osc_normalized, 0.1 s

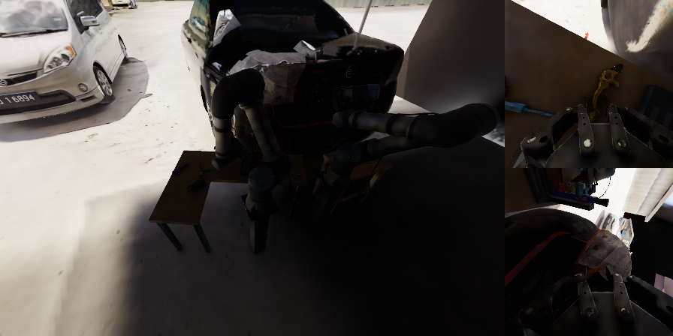R 362 -235 968, 79 52 -32, 6 45 89, 42. L 471 308 522, 31 0 -95, 8 -100 3, 35. Camera -509 482 1448, 66 -24 -71, -35 -94 0

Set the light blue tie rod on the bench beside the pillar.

[0.000, 0.000, 0.000, 0.000, 0.000, 0.000, 0.05, -0.032, 0.001, 0.099, 0.000, 0.000, 0.000, 0.21]
